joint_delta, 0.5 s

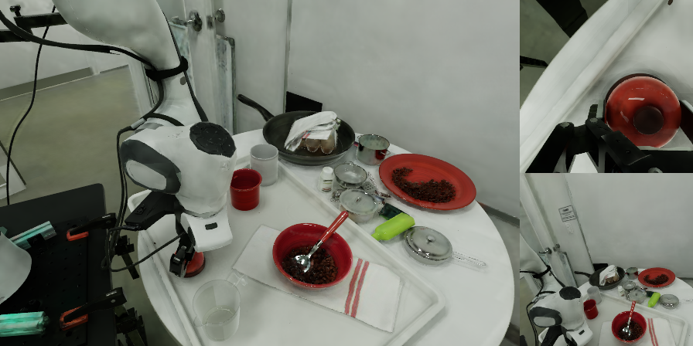R joints 0 28 -5 -148 35 160 3, 340 -40 24, -20 17 -96, 67 74 -1, 66. Camera 308 -486 587, 33 72 -61, 91 -42 0

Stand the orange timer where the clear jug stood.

R498503500505501496499461
